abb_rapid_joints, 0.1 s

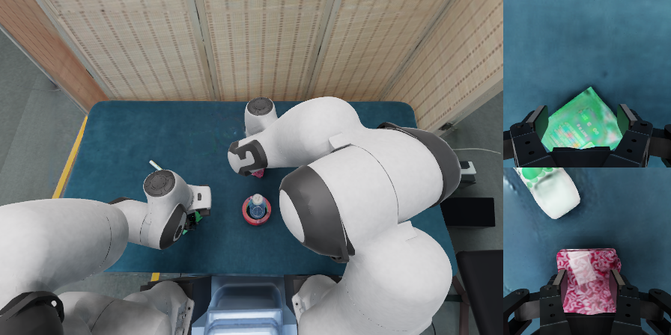R joints 17 23 2 -132 -3 155 -3, 498 -78 34, 1 -1 -100, -35 -94 1, 42. L joints -14 -6 -5 -174 -3 167 26, 285 160 55, 0 0 -100, -100 -7 0, 66. Camera 104 -49 903, 37 0 -93, -4 -100 -2
T_ROB_R: MoveAbsJ [17.0,23.4,2.1,-131.6,-3.4,155.2,-2.9], vmax, fine, tool0;
T_ROB_R: g_MoveTo 41.8;
T_ROB_L: MoveAbsJ [-13.5,-6.2,-5.0,-173.7,-3.3,167.4,25.8], vmax, fine, tool0;
T_ROB_L: g_MoveTo 65.9;

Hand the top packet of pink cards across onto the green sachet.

T_ROB_R: MoveAbsJ [16.0,24.9,2.6,-130.0,-3.0,154.9,-4.7], vmax, fine, tool0;
T_ROB_R: g_MoveTo 42.2;
T_ROB_L: g_MoveTo 66.4;
